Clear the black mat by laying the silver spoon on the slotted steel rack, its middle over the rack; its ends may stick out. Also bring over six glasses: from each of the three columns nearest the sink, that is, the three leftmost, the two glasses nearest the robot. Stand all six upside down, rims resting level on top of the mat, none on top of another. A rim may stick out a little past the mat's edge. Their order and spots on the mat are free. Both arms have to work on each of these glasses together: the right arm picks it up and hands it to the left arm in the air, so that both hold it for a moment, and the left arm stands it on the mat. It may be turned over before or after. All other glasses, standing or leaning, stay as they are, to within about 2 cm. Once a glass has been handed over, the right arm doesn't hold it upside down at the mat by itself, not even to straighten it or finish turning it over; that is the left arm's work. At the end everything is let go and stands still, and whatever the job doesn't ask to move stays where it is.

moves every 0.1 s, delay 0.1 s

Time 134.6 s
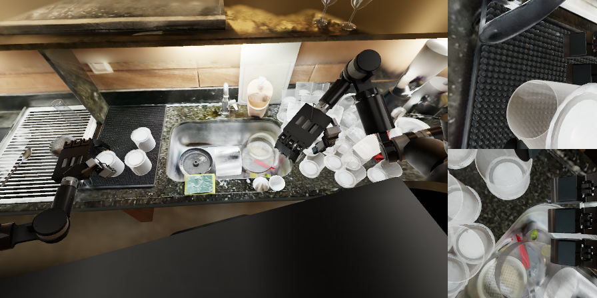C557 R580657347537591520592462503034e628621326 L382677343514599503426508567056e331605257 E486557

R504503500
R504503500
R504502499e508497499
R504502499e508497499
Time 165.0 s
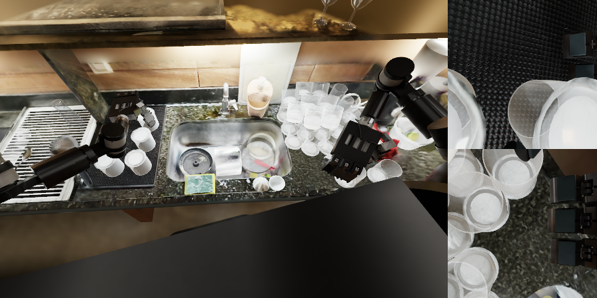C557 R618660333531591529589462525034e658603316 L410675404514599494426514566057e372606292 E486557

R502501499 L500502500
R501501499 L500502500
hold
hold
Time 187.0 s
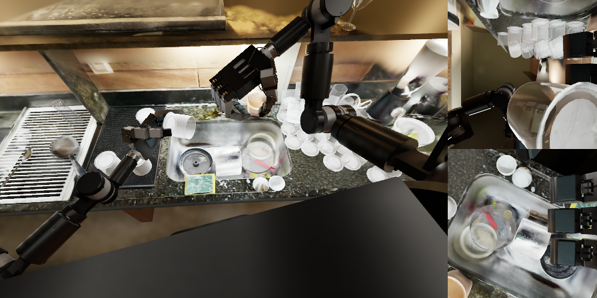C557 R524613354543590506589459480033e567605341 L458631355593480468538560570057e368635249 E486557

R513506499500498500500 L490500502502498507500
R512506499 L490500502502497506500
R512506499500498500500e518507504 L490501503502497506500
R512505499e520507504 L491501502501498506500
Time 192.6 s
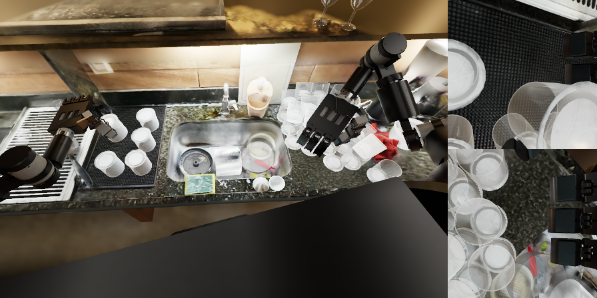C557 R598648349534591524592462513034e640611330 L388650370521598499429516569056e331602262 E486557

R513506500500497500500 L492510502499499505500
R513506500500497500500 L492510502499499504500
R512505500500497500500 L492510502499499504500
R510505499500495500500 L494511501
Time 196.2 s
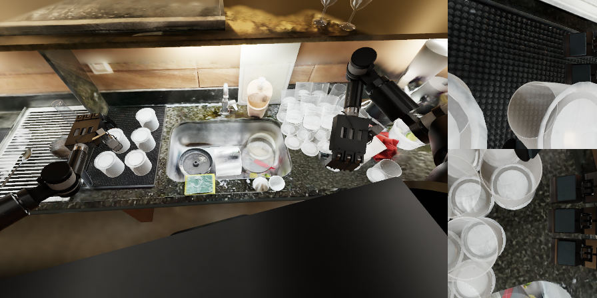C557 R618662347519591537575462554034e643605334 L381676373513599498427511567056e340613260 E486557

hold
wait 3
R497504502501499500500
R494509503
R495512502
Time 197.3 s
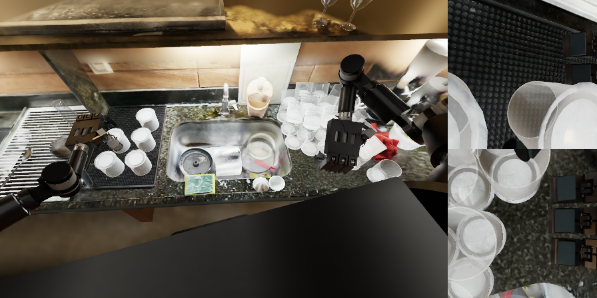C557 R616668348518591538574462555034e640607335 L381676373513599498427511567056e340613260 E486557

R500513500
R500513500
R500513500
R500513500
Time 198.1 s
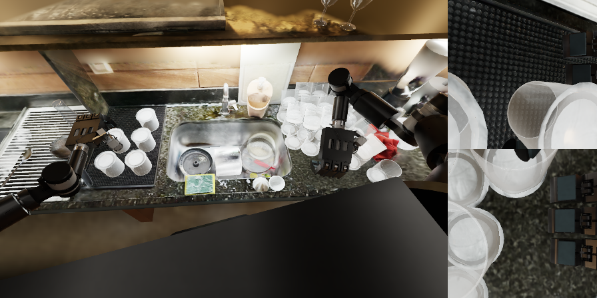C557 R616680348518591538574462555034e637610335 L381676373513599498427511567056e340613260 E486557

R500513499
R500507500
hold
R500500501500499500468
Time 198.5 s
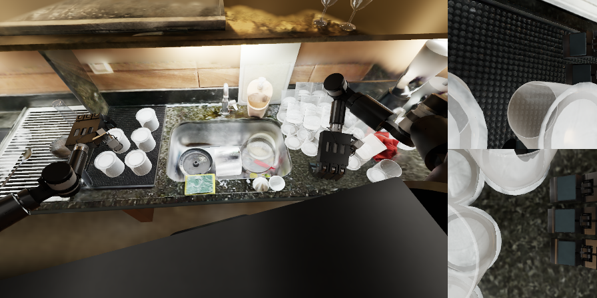C557 R616684348518591538574462555034e635611335 L381676373513599498427511567056e340613260 E486557

R499500503500499500468
R499499503
R499499503
R500500502
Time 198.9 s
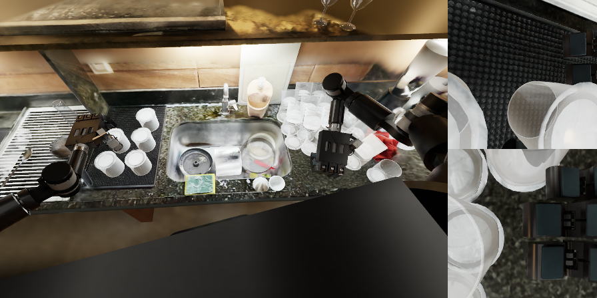C557 R615684349518591538574462555000e634611336 L381676373513599498427511567056e340613260 E486557

Re496503499
Re497503498
hold
R499493499
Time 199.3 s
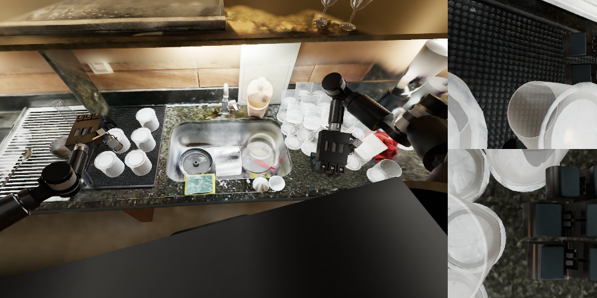C557 R615684350518590539574462555000e633612336 L381676373513599498427511567056e340613260 E486557

R499485498
R498480497
R498477497
R496472496
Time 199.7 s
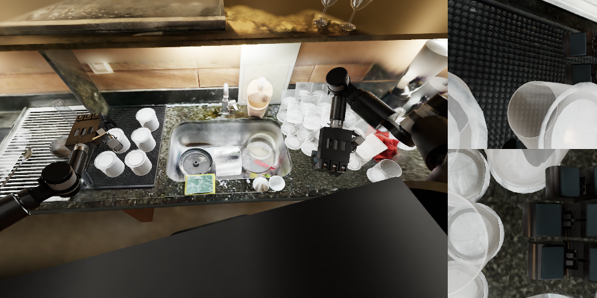C557 R614678349518591538574462556000e636611335 L381676373514599498427511567056e340613260 E486557

R495469496
R482467498500502501500
R470465500e497492509
R463470502500506501500e492493512
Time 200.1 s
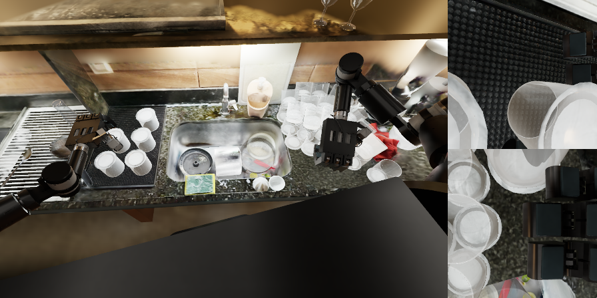C557 R609664347520591537574461554000e638608335 L381676373513599498427511567056e340613260 E486557

R459474504500510501500
R459475504500510501500
R460476504500510500500
R461476504500510500500
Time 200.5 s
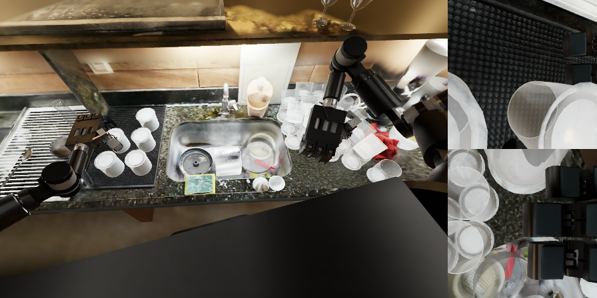C557 R593652348526591533581461543000e633606340 L381676373513599498427511567056e340613260 E486557

R460476504500510501500
R459476504500510501500
R459475504500510500500e474504507
R459475504500511500500e470505507
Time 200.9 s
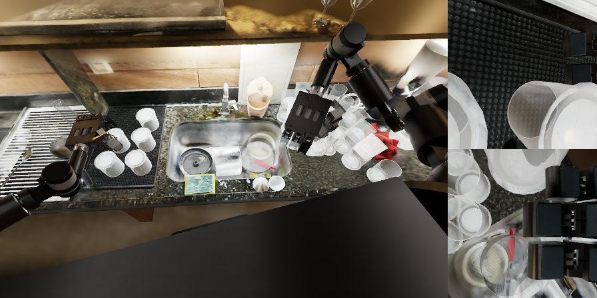C557 R575642350531591528587461530000e626605344 L381676373513599498427511567056e340613260 E486557

R458476504500511500500
R459476504501510500500
R458475504501510501500
R471485503500507500500e474503502
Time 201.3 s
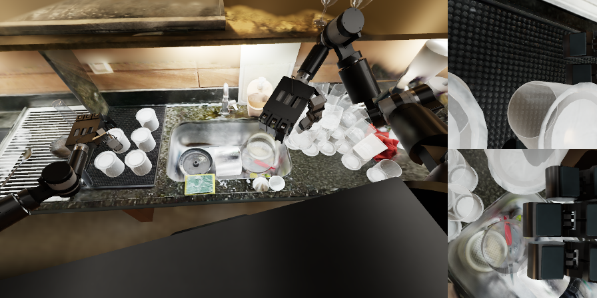C557 R558631351536591523590460516000e615606348 L381676373514599498427511567056e340613260 E486557

R482496503500504500500e477507498
R486500501500503500500
R486499501500503500500
R486498502500504500500
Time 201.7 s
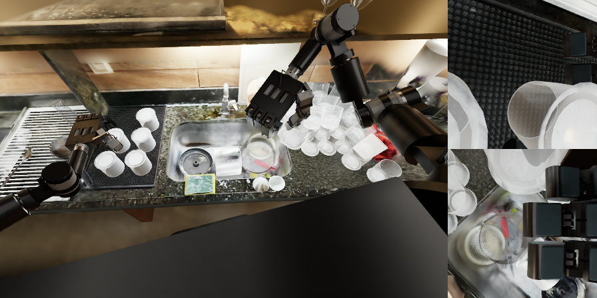C557 R549628352538590520591460509000e607607348 L381676373514599498427511567056e340613260 E486557

R486499502500504500500e484505497
R487499501500503500500e481506496
R487500500500503500500
R486500501500503500500
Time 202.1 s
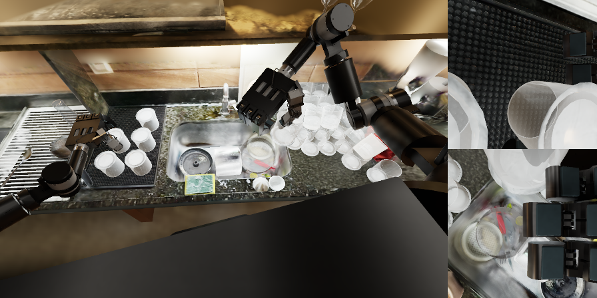C557 R543628353538591518592460504000e602608348 L381676373514599498427511567056e340613260 E486557

R486500502500503500500
R486500502500503500500
R488500501500503500500e484504496
R487500501500503500500e482505495
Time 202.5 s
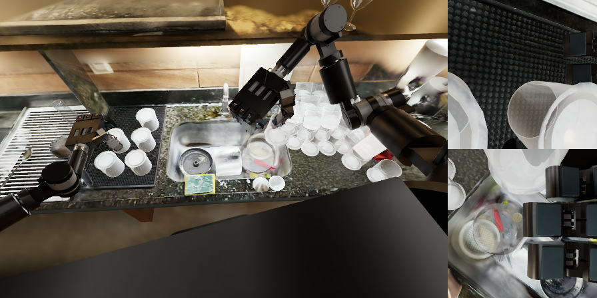C557 R537628353539591516592460500000e599608348 L381676373514599498427511567056e340613260 E486557

R486500501499504500500
R486500501499504500500
R486500502500503500500
R487500501500503500500
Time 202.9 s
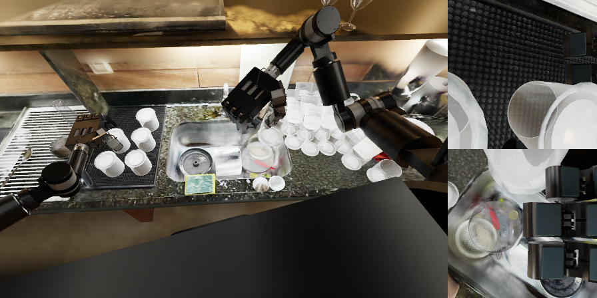C557 R532628354540590514592460496000e593609347 L381676373514599498427511567056e340613260 E486557

R487500501500503500500e486502496
R487500501500503500500e484502495
R486500501500503500500
R486500501500503500500
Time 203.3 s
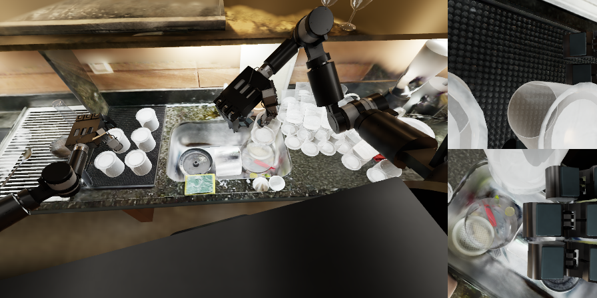C557 R526628354541590512591460492000e589609346 L381676373514599498427511567056e340613260 E486557

R488500501500503500500
R488500501500504500500
R486500501499504500500
R486500501499503500500e484500495
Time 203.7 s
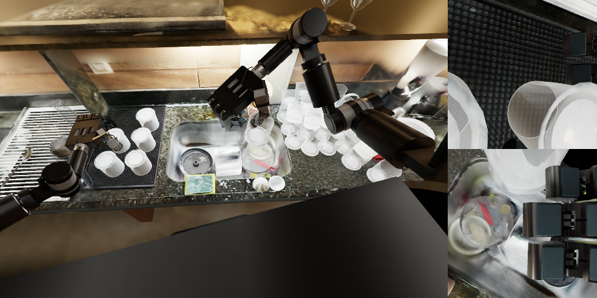C557 R520628355542590510591460488000e586609345 L381676373514599498427511567056e340613260 E486557

R486499501500503500500e483500495
R487500501500503500500
R488499501500503499500
R487498501500503499500
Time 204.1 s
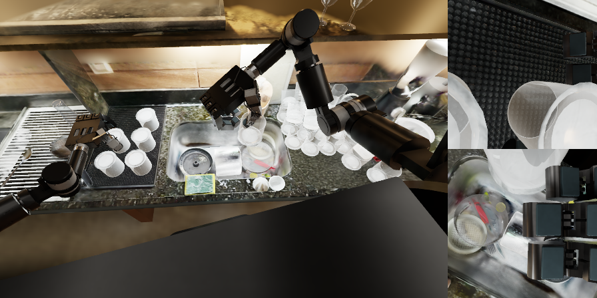C557 R515628355543590508590459484000e581609344 L381676373514599498427511567056e340613260 E486557

R486498502500503500500
R487498501500504500500
R487498501499504500500
R486498501499503500500e485499494
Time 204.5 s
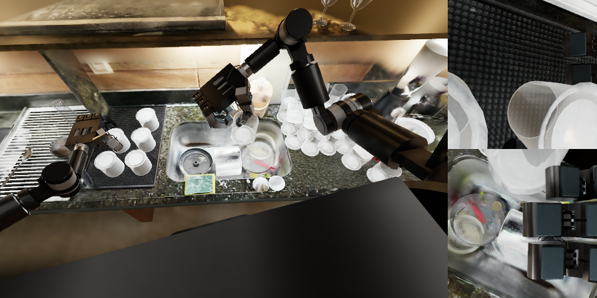C557 R509627356543590506589459479000e577609344 L381676373514599498427511567056e340613260 E486557

R486498501500503500500e484499494
R486498501500503500500
R475488502500507500500
R463478503500511500500
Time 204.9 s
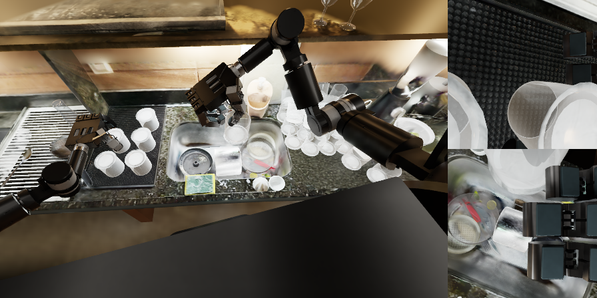C557 R502626356544590503587458474000e571607343 L381676373514599498427511567056e340613260 E486557

R459474503500507500500
R460475503500503500500
R477485501
R494495500e491495497
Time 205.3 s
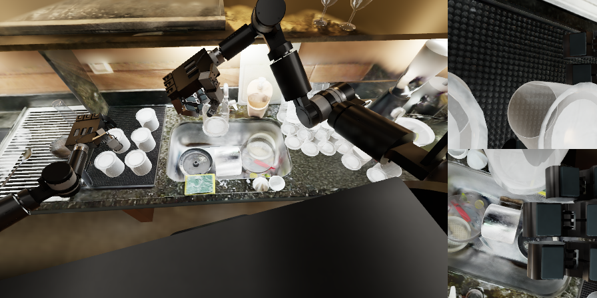C557 R485616357543590499585459467000e562599343 L381676373514599498427511567056e340613260 E486557

Re495499496
hold
hold
hold
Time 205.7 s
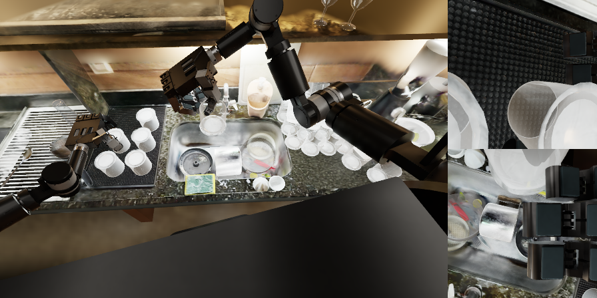C557 R485615358543590499585459466000e560598343 L381676373514599498427511567056e340613260 E486557

L500500500500500500540
L501500500500500500540
L501500499500500500517
L502500499500500500506
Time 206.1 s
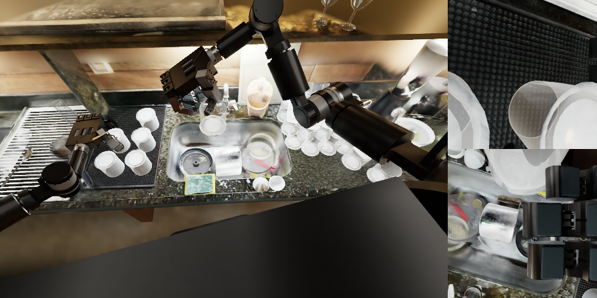C557 R485615358543590498585459466000e560598343 L381676372514599498427512567098e340614260 E486557

L502500499
hold
L501476499
L500453500
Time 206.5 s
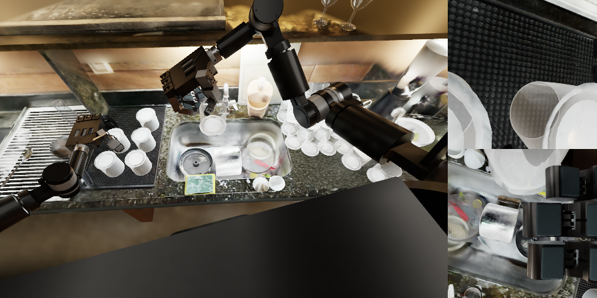C557 R485615358543590498585459466000e560598343 L382675371513599497427512567101e339613260 E486557

L510447499502501493500
L521450496502502487500
L531461492502504485500
L538470491502504483500
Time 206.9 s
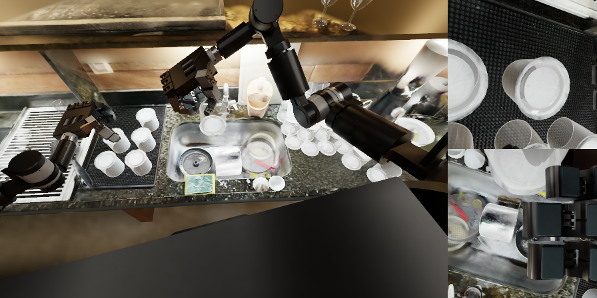C557 R485615358543590498585459466000e560598343 L389655370526597499431519569101e333605260 E486557

L541473490502505483500
L542473490502505482500
L542472490501504482514
L543473490501505482514
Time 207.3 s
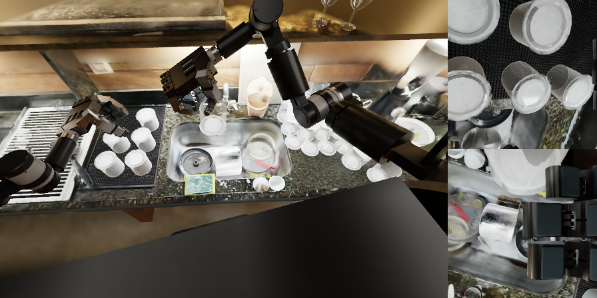C557 R485615358543590498585459466000e560598343 L406642366550586499442534574106e332604260 E486557

L543472490501505482500
L542472490500505483500
L536477492500505483500
L530481493499504483500
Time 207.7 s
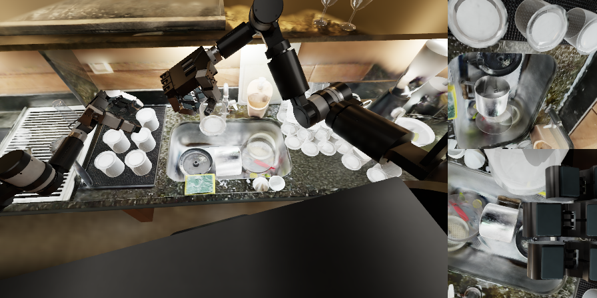C557 R485615358543590498585459466000e560598343 L423631362572570495459547578114e335607262 E486557

L521489495499504484500
L514494497499504485500
L512497497499504486500
L511498497499504486500
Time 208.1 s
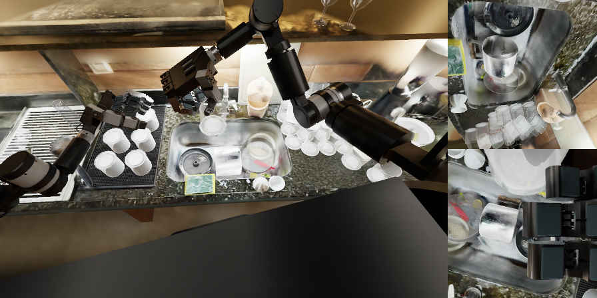C557 R485615358543590498585459466000e560598343 L433625360586549489478556579114e337610261 E486557

L512500497498504486500
L513501497498504486500
L513501496498504486500
L512501496498504487500
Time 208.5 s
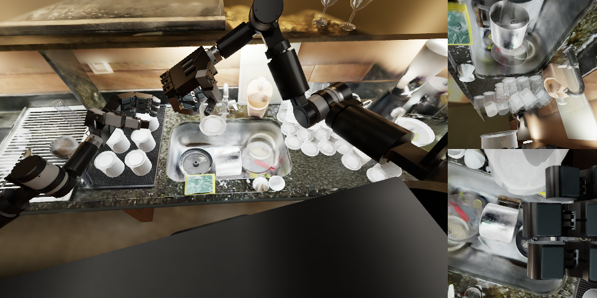C557 R485615358543590498585459466000e560598343 L438624358594528483496562579114e340615258 E486557

L512501497497505487500
L513501497497505486500
L513501497497504486500
L513501496497504486500
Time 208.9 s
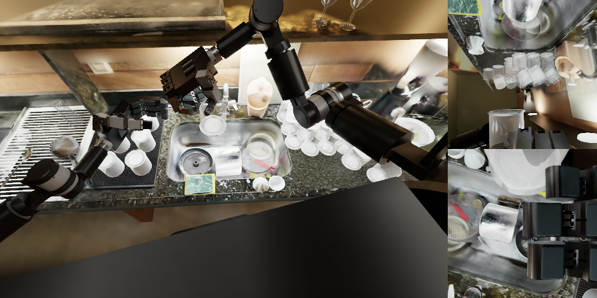C557 R485615358543590498585459466000e560598343 L443624357597507476515564576114e345621255 E486557

L513501497497504486500
L513502497496504487500
L513502496496504487500
L513502496496504486500
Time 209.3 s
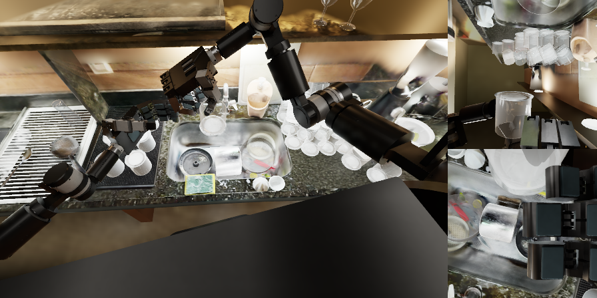C557 R485615358543590498585459466000e560598343 L448625356594485470533563571114e354628251 E486557

L514502497495504486500
L514502497495505486500
L513503497495505487500
L513503496495504487500
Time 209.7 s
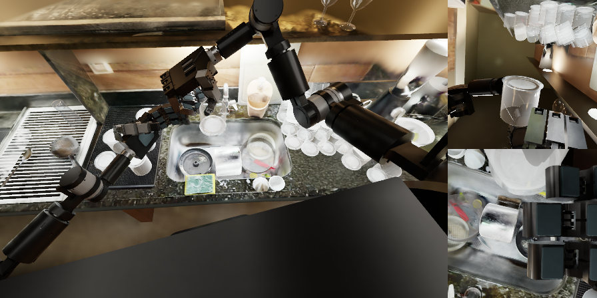C557 R485615358543590498585459466000e560598343 L454626355586463466550559564114e365634247 E486557

L512503497495504486500
L512504497494504486500
L512504497494504487500
L513503497494504487500
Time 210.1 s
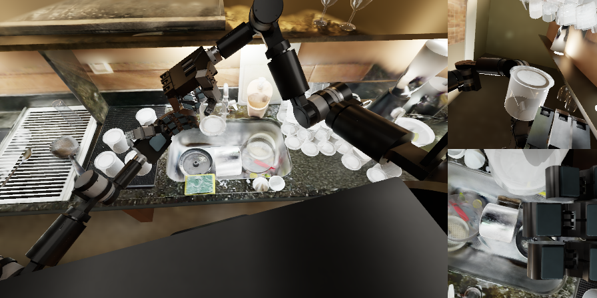C557 R485615358543590498585459466000e560598343 L459627354575444465565552555114e377639244 E486557

L512503497493504487500
L512504497493505487500
L511505498493504487500
L512504497493504487500
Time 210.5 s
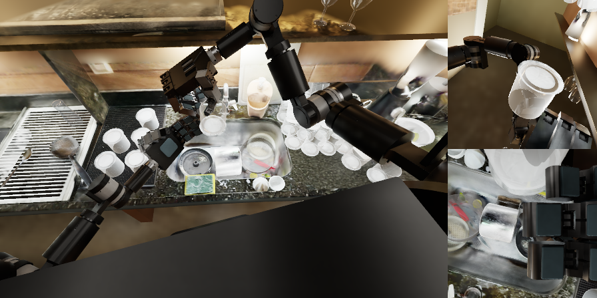C557 R485615358543590498585459466000e560598343 L464630352560427468578544545114e386640243 E486557

L512504497493504487500
L512504498493504487500
L512504497492505487500e510498505
L512505497491505487500e508498505
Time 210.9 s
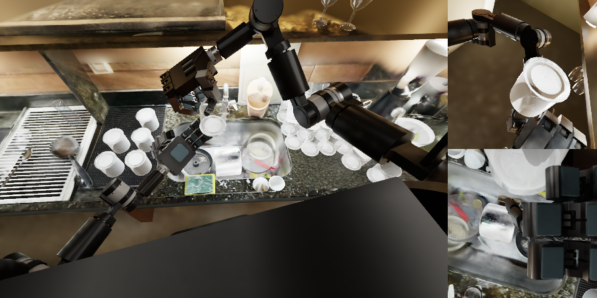C557 R485615358543590498585459466000e560598343 L469632351542413474588532536114e393640244 E486557

L507503499495503492500
L508503498495503492500
L511504497492504488500
L509503498495503493500
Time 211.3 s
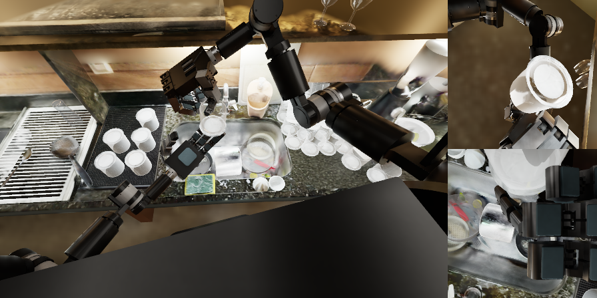C557 R485615358543590498585459466000e560598343 L472634350526405482594521528114e397639245 E486557

L508502499494503493500
L510504498491504489500
L508502498495502493500
L508501498495502494500
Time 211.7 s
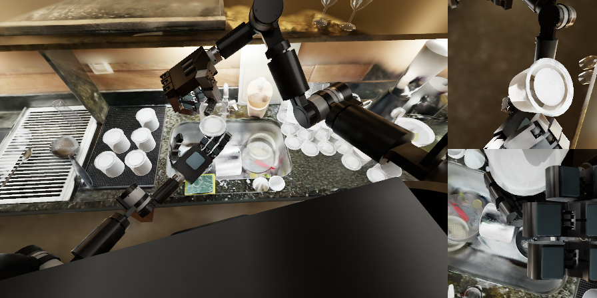C557 R485615358543590498585459466000e560598343 L476636349513401491597511522114e400639246 E486557

L509502498493503491500
L509502497494503492500
L508499498496502495500
L507496499497502497500
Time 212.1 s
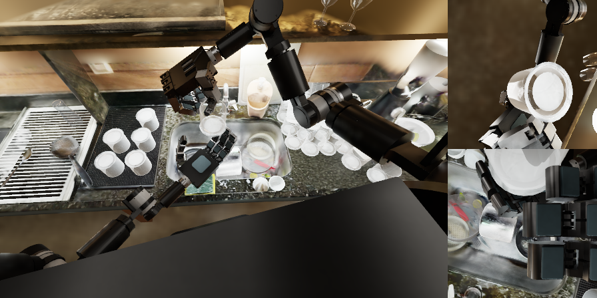C557 R485615358543590498585459466000e560598343 L480636348502400499598502518114e402639246 E486557

L506496499498501498500
L506497498498501498500
L505498499
L505497499499500499500
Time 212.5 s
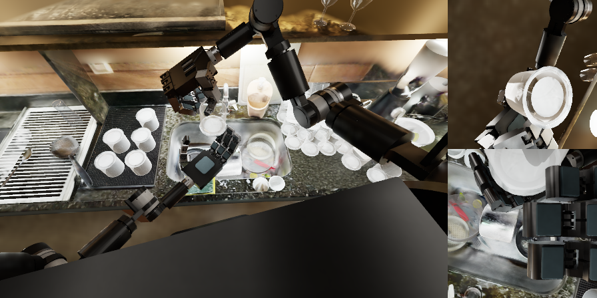C557 R485615358543590498585459466000e560598343 L482636348499400503599499516114e402638246 E486557

L504497499499500498500
L504498499499501498500
L504498499
L504498499499500499500
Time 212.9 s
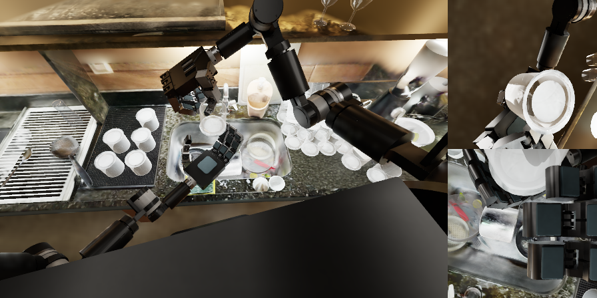C557 R485615358543590498585459466000e560598343 L484634347496400504599497515114e404638246 E486557

L503498500
L502499499499501499500e497500502
L502499499e496500502
L502498500
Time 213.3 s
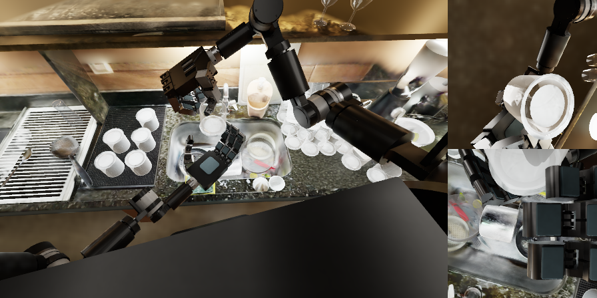C557 R485615358543590498585459466000e560598343 L486634347494400506599495514114e404638246 E486557

L502498500499500499500
L502499500
L502499499
L502499499499500499500
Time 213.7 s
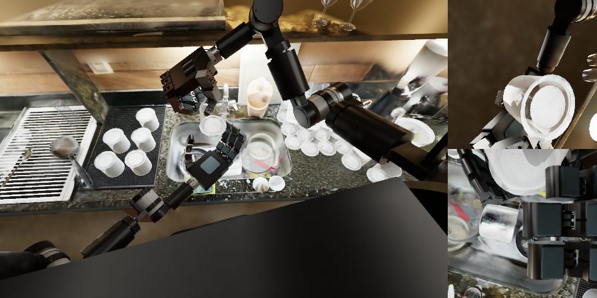C557 R485615358543590498585459466000e560598343 L486634347494400507599495514114e404638246 E486557

L502499500
L503498500
L503498499499501499500
L502499499
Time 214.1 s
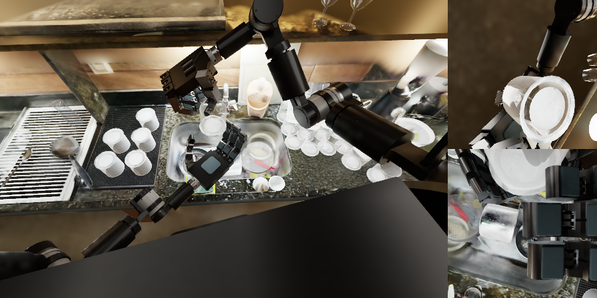C557 R485615358543590498585459466000e560598343 L487633347493401508599494514114e404638246 E486557

hold
hold
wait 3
L500490503501500502500
L500481506502500504500
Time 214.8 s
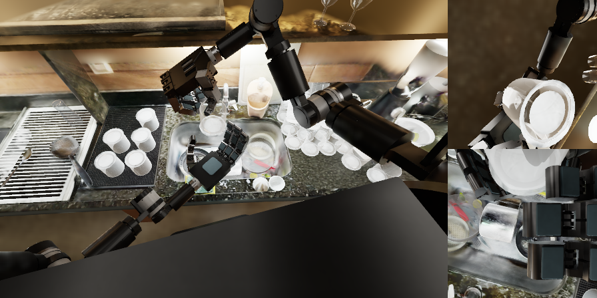C557 R485615358543590498585459466000e560598343 L488632347493401508599494513114e404638246 E486557

L500477505503500504500
L500477503503500504500
L501477501502500503500
L501477500
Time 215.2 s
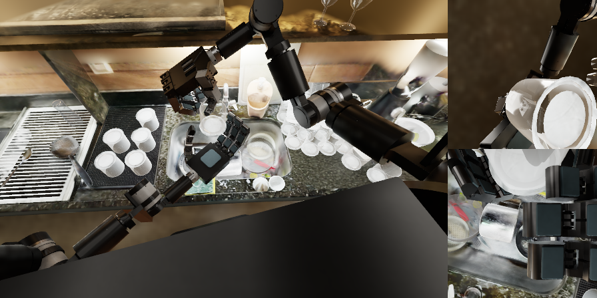C557 R485615358543590498585459466000e560598343 L488622348498400504599499513114e398638250 E486557

L502486500500500500460
L503495501500500500460
L503497501500500500485
L504497501500500500480
